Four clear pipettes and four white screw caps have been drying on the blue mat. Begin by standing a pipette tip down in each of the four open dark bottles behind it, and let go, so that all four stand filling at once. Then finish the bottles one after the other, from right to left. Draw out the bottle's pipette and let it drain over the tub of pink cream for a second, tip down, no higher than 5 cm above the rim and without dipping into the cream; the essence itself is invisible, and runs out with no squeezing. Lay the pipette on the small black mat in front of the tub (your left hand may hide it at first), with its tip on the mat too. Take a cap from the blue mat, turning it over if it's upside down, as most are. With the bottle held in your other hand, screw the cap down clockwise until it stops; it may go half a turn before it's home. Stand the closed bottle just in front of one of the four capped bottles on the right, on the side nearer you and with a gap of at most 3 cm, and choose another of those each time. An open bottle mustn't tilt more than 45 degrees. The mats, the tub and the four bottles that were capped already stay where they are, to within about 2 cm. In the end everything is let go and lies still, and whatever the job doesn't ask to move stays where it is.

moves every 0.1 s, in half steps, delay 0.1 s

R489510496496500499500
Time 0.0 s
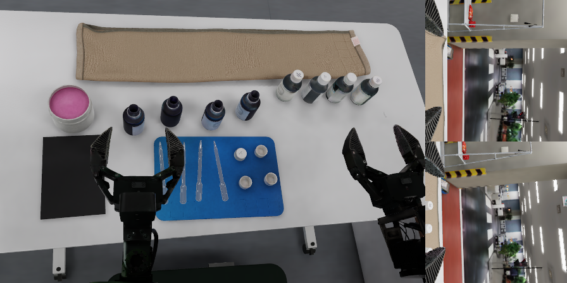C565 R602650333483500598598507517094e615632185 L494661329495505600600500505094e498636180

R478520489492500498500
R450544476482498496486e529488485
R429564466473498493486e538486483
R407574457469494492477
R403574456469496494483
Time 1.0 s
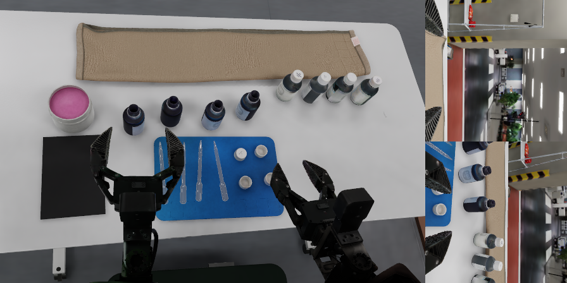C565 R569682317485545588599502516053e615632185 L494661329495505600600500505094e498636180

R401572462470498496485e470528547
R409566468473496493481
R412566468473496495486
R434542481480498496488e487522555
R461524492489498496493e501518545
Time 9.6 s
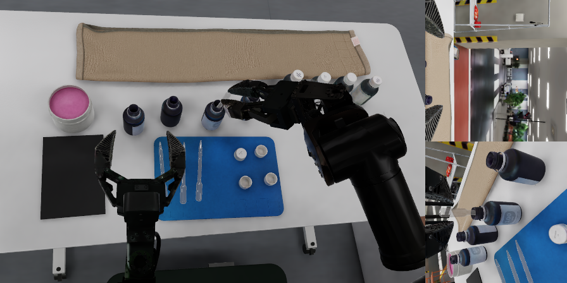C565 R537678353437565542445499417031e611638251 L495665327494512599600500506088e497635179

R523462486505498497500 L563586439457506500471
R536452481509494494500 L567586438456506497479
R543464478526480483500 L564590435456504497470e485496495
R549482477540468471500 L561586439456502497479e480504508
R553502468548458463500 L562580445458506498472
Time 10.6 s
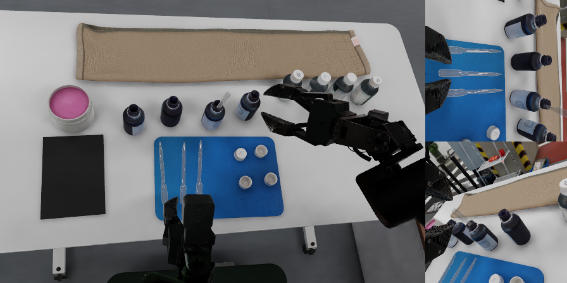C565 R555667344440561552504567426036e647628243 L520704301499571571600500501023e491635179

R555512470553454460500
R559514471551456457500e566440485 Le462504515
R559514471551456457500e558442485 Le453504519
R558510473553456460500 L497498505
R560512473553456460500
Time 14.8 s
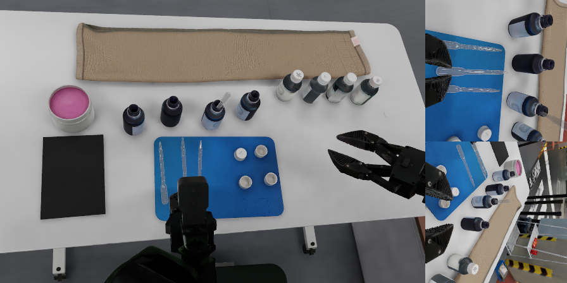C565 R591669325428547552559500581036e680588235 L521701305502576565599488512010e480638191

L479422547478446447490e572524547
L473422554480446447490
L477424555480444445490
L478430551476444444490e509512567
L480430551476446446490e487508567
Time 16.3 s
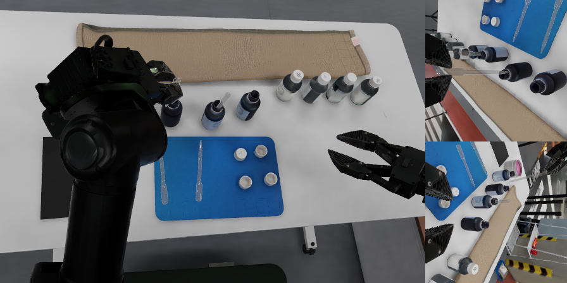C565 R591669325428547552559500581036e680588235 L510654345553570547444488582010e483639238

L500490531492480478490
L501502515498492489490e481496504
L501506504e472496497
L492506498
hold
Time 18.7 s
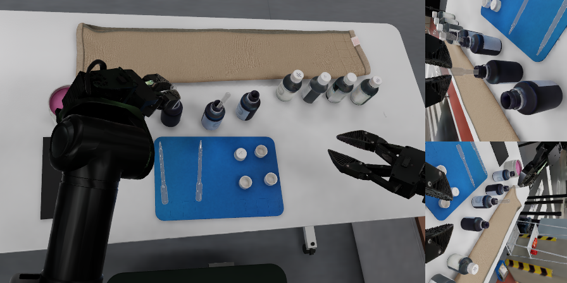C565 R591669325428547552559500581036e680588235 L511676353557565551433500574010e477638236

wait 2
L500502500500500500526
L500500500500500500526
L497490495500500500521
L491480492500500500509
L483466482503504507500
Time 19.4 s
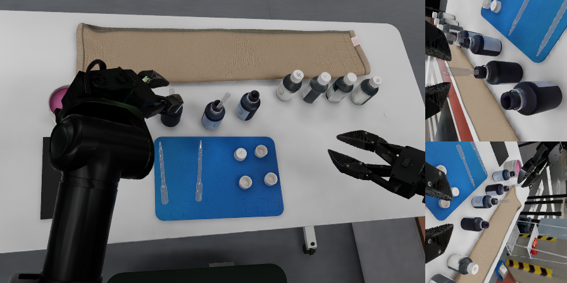C565 R591669325428547552559500581036e680588235 L511675352557565551433501574034e476638236

L475460473504508511500
L483482460509524526500
L491512451516536542500
L501536441518546553500
L506548438519552559500
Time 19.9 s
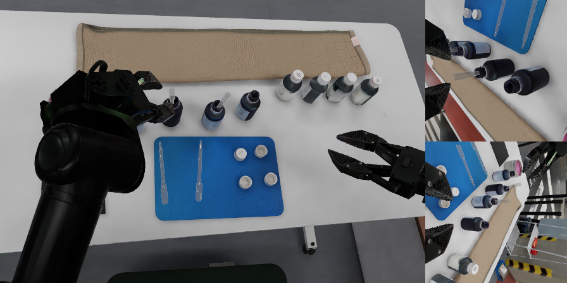C565 R591669325428547552559500581036e680588235 L507671344550573547451479585035e466635231

L509550436521554559495
L509548436521554559495
L509550434519554559494
L511548435519554559500
L511548435519554559500
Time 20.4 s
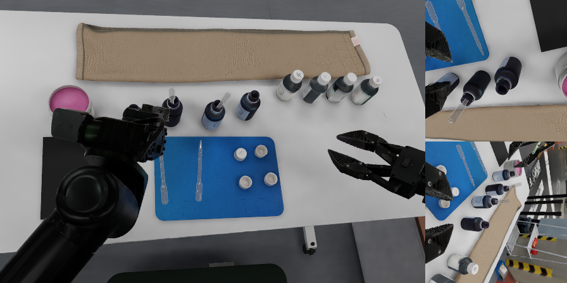C565 R591669325428547552559500581036e680588235 L507683330526586545515451586030e451628225

L513548435519554559500e481486484
L512546437519554557500e487492483
L515550434517552556500
L513550435517552558495
L515548434517554556495
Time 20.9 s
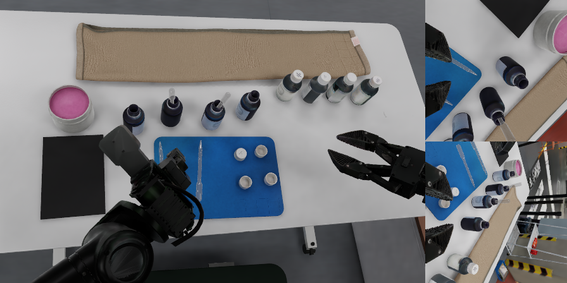C565 R591669325428547552559500581036e680588235 L508694316501583556576463553028e446624221

L510546439518550554494
L508546440516548554500
L507536453511534539500
L504524470506520524500
L500512488502510511500
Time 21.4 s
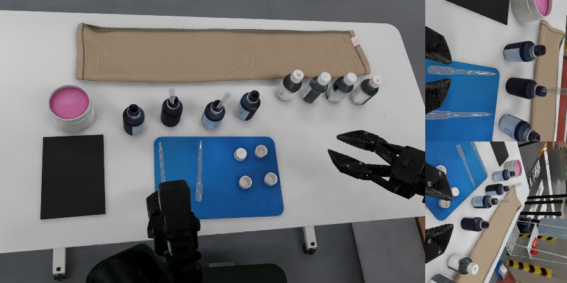C565 R591669325428547552559500581036e680588235 L510703304491571569599497515023e446624219

L503504495
hold
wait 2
L499508504
L501516504
L500528510
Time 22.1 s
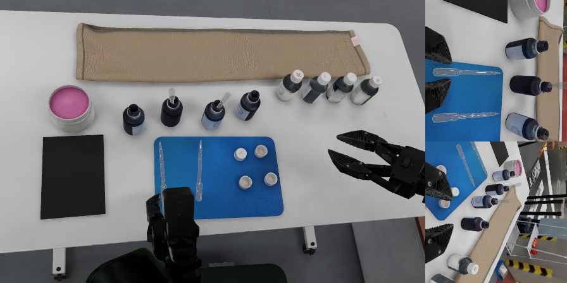C565 R591669325428547552559500581036e680588235 L510705303491571570599500512022e446625219

L503534517
L501528515
L502518511
L503510507
L501506504
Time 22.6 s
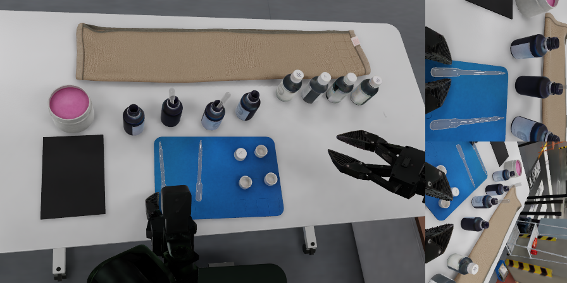C565 R591669325428547552559500581036e680588235 L509711305491571570599500512022e449627220

L504502503
hold
L504500501500500498483
L504500501500500498483
L502492500500500500489
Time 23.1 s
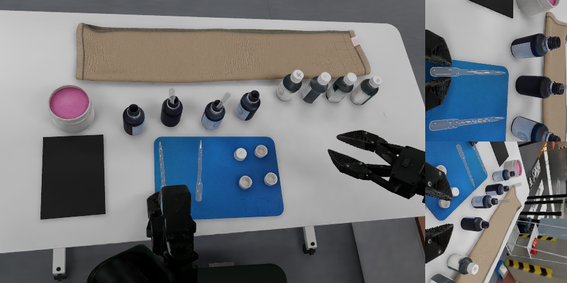C565 R591669325428547552559500581036e680588235 L510712305492571570599500512014e449627220

L502486500
L500458502499494494500
L495436505496490489500
L490418510491474472490
L483410515486458456490
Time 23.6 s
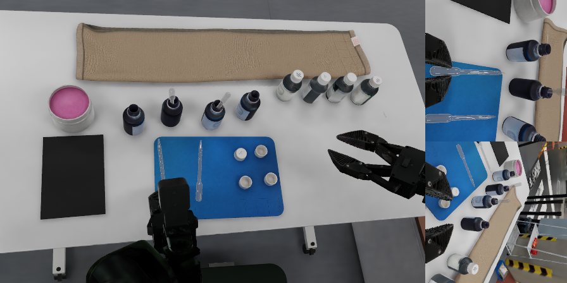C565 R591669325428547552559500581036e680588235 L509703305492574566598493519011e446624220

L477408524484448448490
L475414526482444446490e485486483
L474418540483442444490e494494489
L474426548481440441490
L473426556483442444490
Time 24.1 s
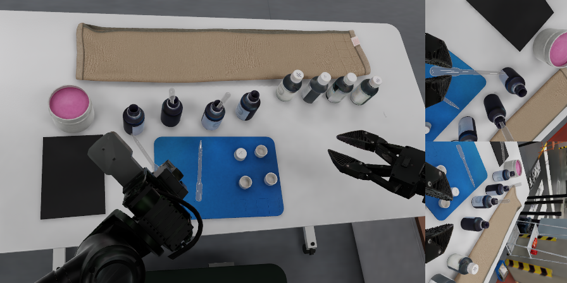C565 R591669325428547552559500581036e680588235 L504683311504587549563460566011e442621218

L472426560483442444490
L472426560483440444490
L471426564483440444490
L472428568481440441490
L469430573481440441490e531518549
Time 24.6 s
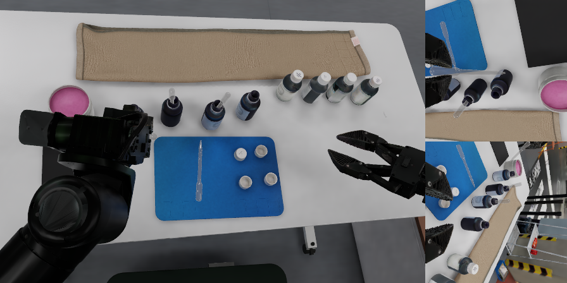C565 R591669325428547552559500581036e680588235 L499667323528588539496461592011e447625223

L471436584483440442490e530510565
L467438593483440444490
L475456585485450450490
L479470573488458459490
L488492542493474476490e514496531
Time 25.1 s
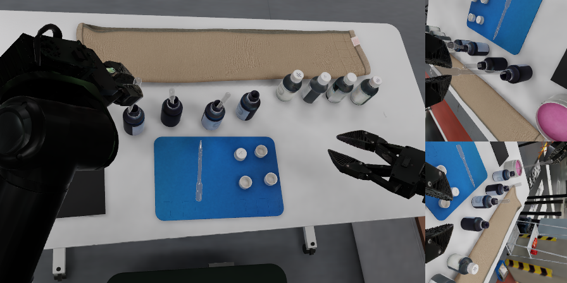C565 R591669325428547552559500581036e680588235 L492655342549576543440493579011e457629237

L496502522498490489490e498494510
L493506505
L495502503
L497498504
hold
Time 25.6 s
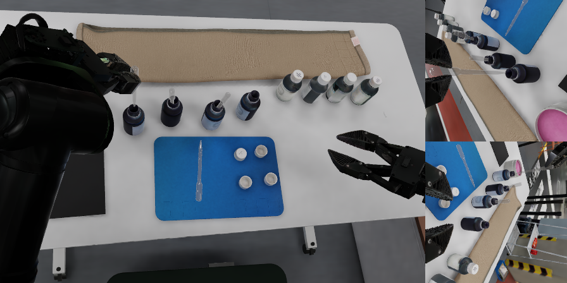C565 R591669325428547552559500581036e680588235 L491655346551573545433501574011e458629240

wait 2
L500502502
L500504500
L500514498
L500524498
L503540496
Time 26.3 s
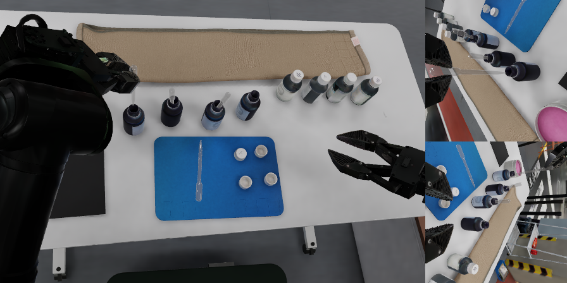C565 R591669325428547552559500581036e680588235 L491656347551573546433500574011e459629240

L503550496
L503562495
L503568495
L503570495
L503566495e530520483
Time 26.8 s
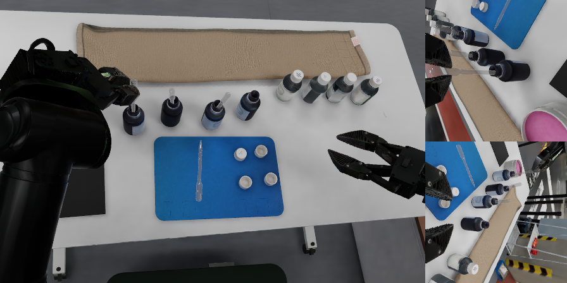C565 R591669325428547552559500581036e680588235 L491669347551573546433499574011e462632236

L501548494e529518489
L505532493
L501516496
L500508498
L500504498
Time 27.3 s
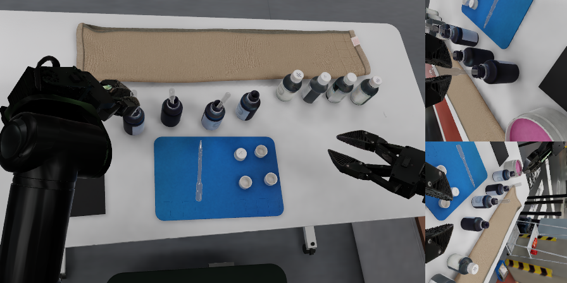C565 R591669325428547552559500581036e679588235 L491677346551573546433500574011e466635234

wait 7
R485508495496506499500 L500500500500500500526
R469516490494512499500 L500500500500500500526
R427530475488524498500 L496490497500500500521
R400546468483538495500 L493480493500500500508
R370544456482540498495 L482460486503502505500
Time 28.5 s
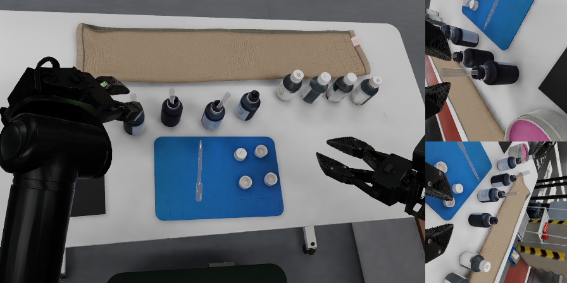C565 R585676324441554560572501570036e676595235 L491677346552573546433501574034e465635233

R364544457482540498495 L474448478507506507500
R360546458480542498493 L476460477520520520500
R359544462482542498495 L480478476530532533500
R361546462482542498494e320632474 L484496468537542540500
R363552461480544498500e301606465 L484504466542548545500
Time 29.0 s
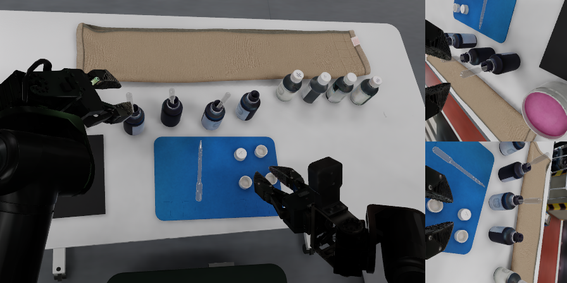C565 R557690314473568569594502534029e649628234 L487667342547572550450475583035e458632225

R370554458478544500495 L485512462542548547500
R374554457478542498500 L487512465540548547500
R406538469484530497500 L487510465539548549500
R429522476490518500500 L482510466541548549500
R471510492496508499500 L485510464540548547500
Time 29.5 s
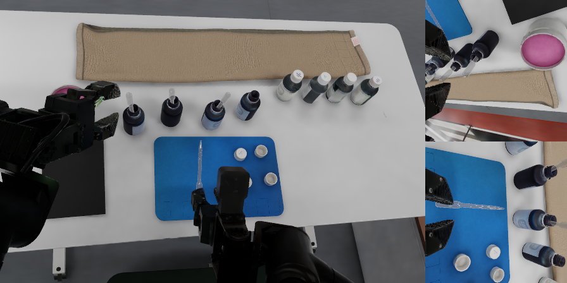C565 R531702306500578563600500500024e609643228 L484666335541568561508431572035e445623211

R485504493e498498518 L482512466540548547500
Re512498523 L484510466542548547500e468458475
R501498506 L484508466540548547500e474462477
R501498504 L488504469540548545500
L489502471542548547500
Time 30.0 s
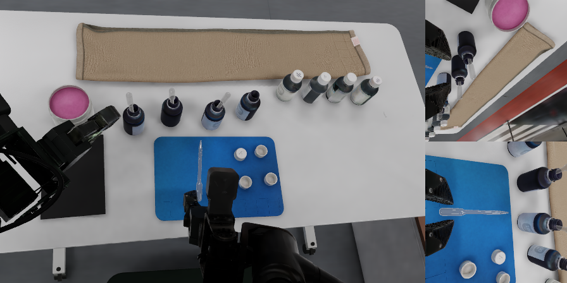C565 R529703305501579561600500498023e605642230 L481667328543559568563426524035e436612204

L492504468542548547500
Re509498518 L494502466542548545500
Re508498520 L492502468542548545500
R503498507 L494504466540548545500
L496506469539546542500
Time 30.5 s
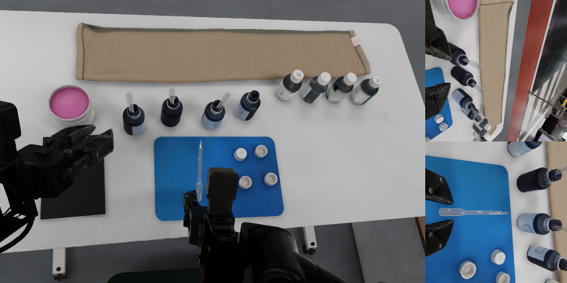C565 R529703305501579562600500498023e606642232 L478666322551550570586464464035e431603198

L496506471537544540500
L494508476527530528500
L497508485515518517500
Re506498513 L498506491507508507500
Re506498513
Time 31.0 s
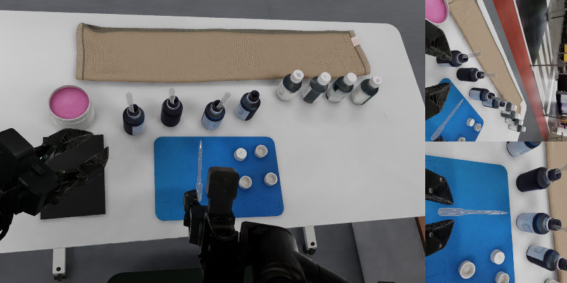C565 R529703305501579561600500498023e607642233 L478667317558547567576499435035e430599196

hold
hold
hold
R500508502
R499518504
R498528510500502500500
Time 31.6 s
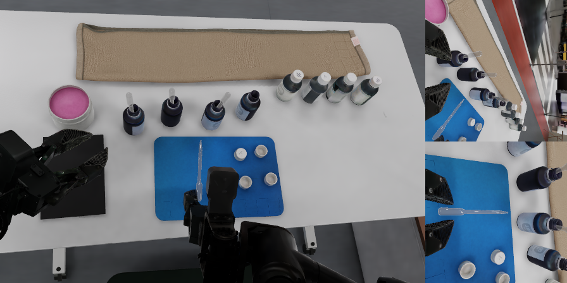C565 R529704306501579562600500498023e607642234 L477667317558547567576500435035e430599196

R497534516
R497530514
R500522510
R499510506e502496519
R500504502e506496522
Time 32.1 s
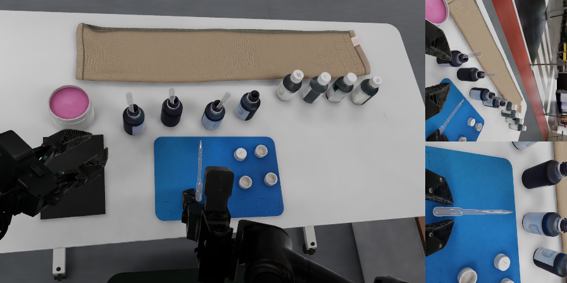C565 R529712308501579561600500497023e605642235 L477667317558547567576500435035e430599196

R501500504
hold
R500500502500500500483
R500500500500500500483
R500492500500500500488
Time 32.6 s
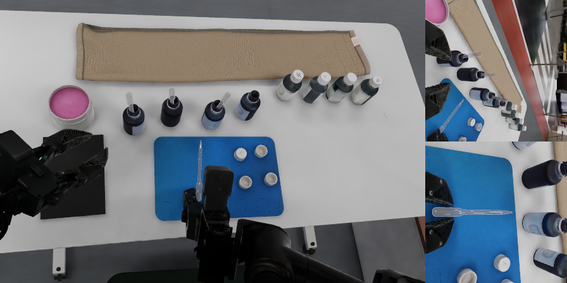C565 R529712309502579562600500497015e606641238 L477667317558547567576500435035e430599196

R498486500e509496516
R502458502499506506500e517496518
R504434509498510512500
R515416517488524530490
R530412524479540545490
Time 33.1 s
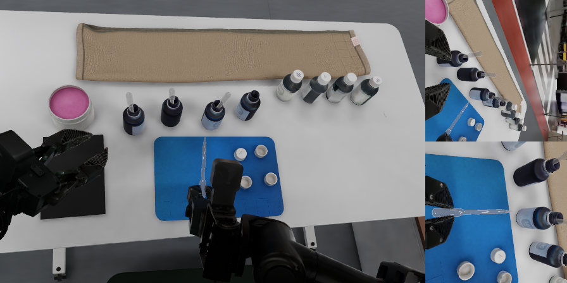C565 R530703309500581558599507490011e609641239 L477667317558547567576500435035e430599196

R542414533475550554490
R544420533472554558490
R548426546470556557490
R544430556470556559490
R544430564472556560490e512498511
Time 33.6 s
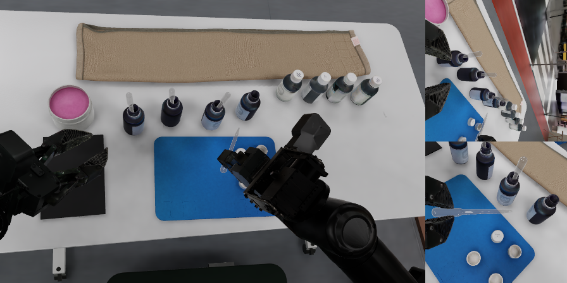C565 R539682318479589540571542443011e614642234 L477667317558547567576500435035e430599196

R544432566472556560490e513496519
R547430572473554556490
R543428572472556558490
R538430575472556560490e477498522
R538434577471556562490e481494535
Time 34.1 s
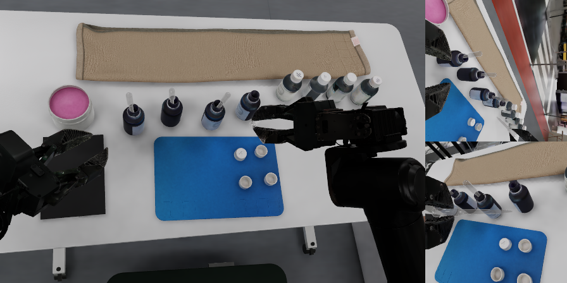C565 R549666334450580533507542410011e612641237 L477667317558547567576500435035e430599196

R543440592472554558490
R541444600470554557490
R531458592476548550490
R527472581482540541490e507484546
R515494546489522524490e515490525
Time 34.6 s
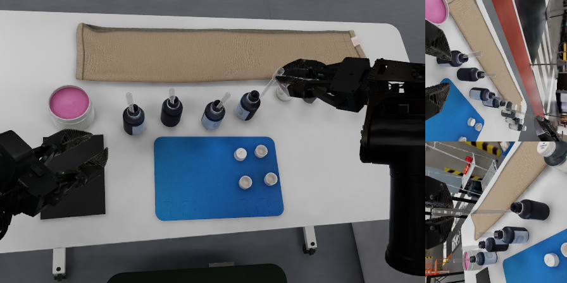C565 R558654355432559544450507414011e607639247 L477667317558547567576500435035e430599196

R512508523496508507490
R503508507
hold
hold
hold
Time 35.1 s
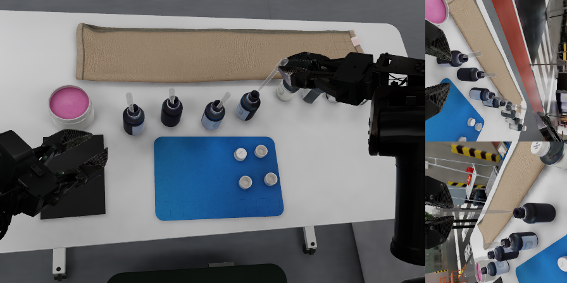C565 R560654360431555547444500417011e609638250 L477667317558547567576500435035e430599196

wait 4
R498502500
R498504498
R499510496e527500499
R499514496e537500497
R505524495
R503530496
R498546498
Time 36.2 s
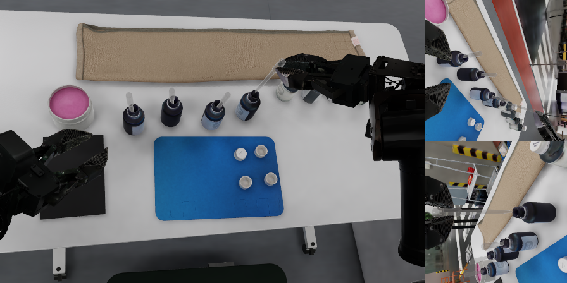C565 R559657360431555547444501417011e613638249 L477667317558547567576500435035e430599196

R498554500e528500493
R496562499e532500494
R504572499
R498570498
R496564497
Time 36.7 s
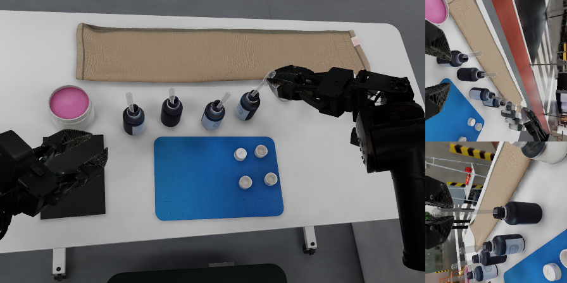C565 R559670361431555547444501417011e616638247 L477667317558547567576500435035e430599196

R495546497
R497532495e512498500
R496514497e514498503
R505508497
hold
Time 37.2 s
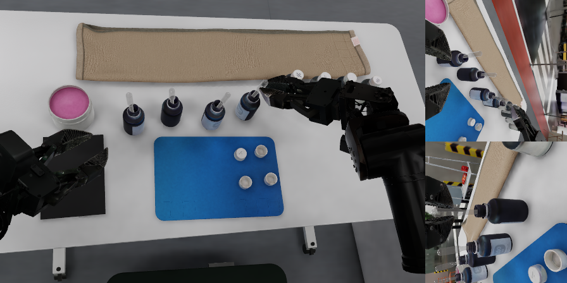C565 R558678361431555547444500417011e617638247 L477667317558547567576500435035e430599196

hold
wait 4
R500500500500500500526 L517502507500498500500
R500500500500500500526 L534504515502494500500
R505490495500500500522 L573504531506488501500
R510482492500500500509 L604506543508484500500
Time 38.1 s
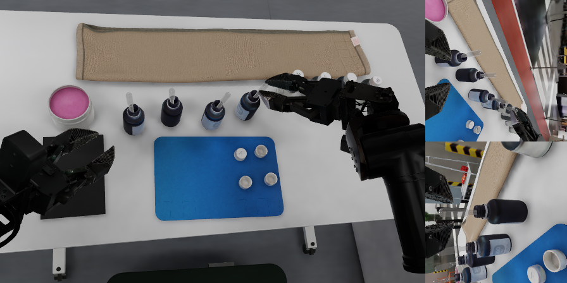C565 R558678360431555547444500417031e618638246 L481669319554547570579501438035e432602197

R524468484505496497500 L629502548511484496500
R535458478509494494500 L634500555513482496500
R540468475526482481500 L638500556511482496500
R534484470543470470500 L638498556511482496500
R534502464551464461500 L638498556511482496500e616598541
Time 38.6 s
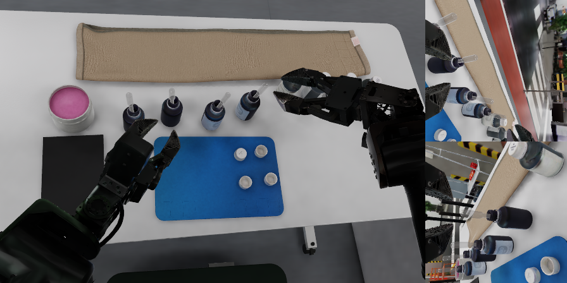C565 R564668356431554548454518413036e626638242 L510673331539542582589507454035e447623204

R532510463553460460500 L636504555511482496500e628586544
R532514462553458458500 L634506555509480496500
R536516464553460458500 L635508551509480498500
R534516464553460458500e565466482 L629506550509482498500
R536514464555460458500e560464487 L625508547509484498500
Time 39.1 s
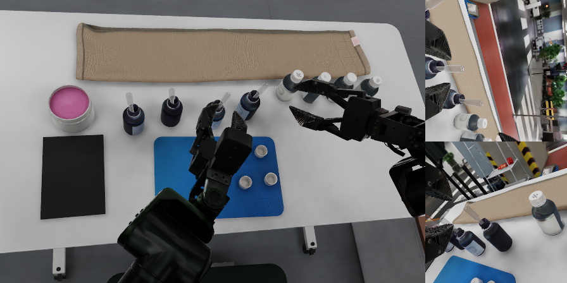C565 R570668348433553551501570429036e646631235 L541676344522533592596510473035e476641215

R535510466555460458500 L591504536507488497500
R537512467553460458500 L563502523505494497500e539498549
R531508465553458458500 L524500515e498496540
R529506465555458458500 L511496508
R529504465555458458500 L499496506
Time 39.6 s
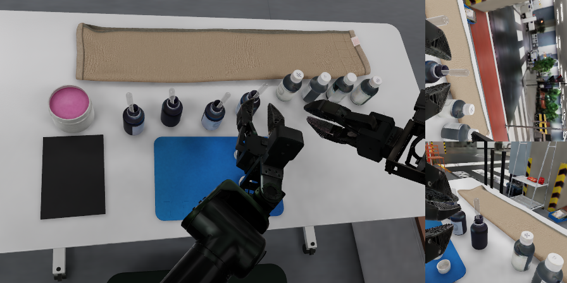C565 R578668341433550554550585483036e660621233 L558677351515529594598510481035e492643225

R530506463553458458500
R527504465555460460500 L497498504e477494524
R527504465555460460500 Le472492529
R526506460553458460500 L499496504
R526506460553458460500
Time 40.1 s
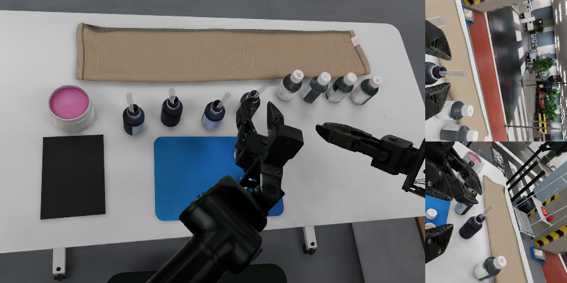C565 R585668333431547555572552547036e670609228 L558677351515529595598510481035e488642229

R526510460551460461500
R524512460548462463500e518466479 Le479494522
R518512469534474474500e511480484 Le477492526
R513508478519484485500 L497498504
R508506489508492491500
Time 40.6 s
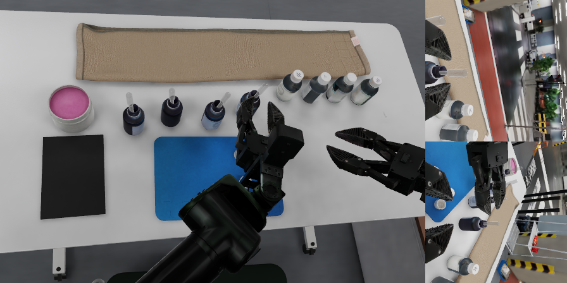C565 R590668326428546552560503580036e676601225 L558677351515529595598510481035e486642231

R507506497
R504504501
hold
hold
hold
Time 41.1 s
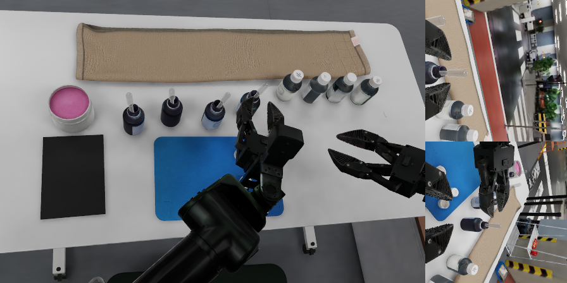C565 R591669325428546551558500581036e676599225 L558677351515529595598510481035e486641231

hold
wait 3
L503500507
L506502511
L511504525
L515508538498500498500
